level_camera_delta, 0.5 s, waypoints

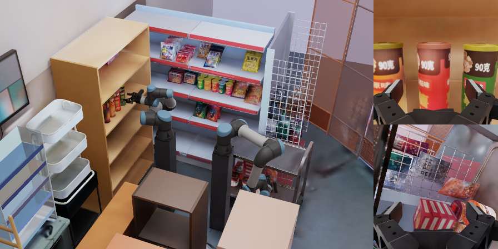R 718 2726 2938, 33 31 89, 21 90 -39, 85. L -528 2162 3397, -94 0 35, 35 0 94, 82. Camera 2003, 0 59 81, 100 0 0

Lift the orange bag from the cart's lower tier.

R596631600488455431500 L500500500500500500501
